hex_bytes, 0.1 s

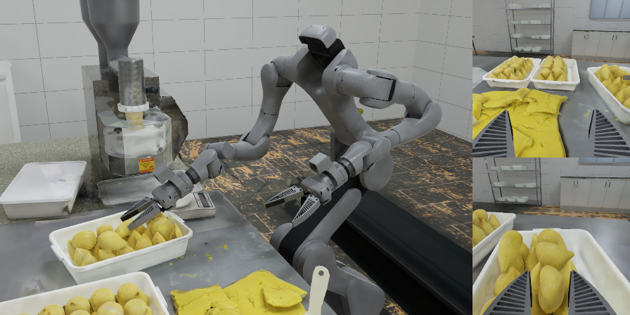R -346 748 1446, -77 43 -47, -52 0 85, 58. L 130 653 1313, -79 35 -50, -54 -1 84, 119. Base. Camera 865, 0 34 94, 100 0 0

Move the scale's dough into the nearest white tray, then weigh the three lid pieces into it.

84780172680080080081080080080080080080001C800800800
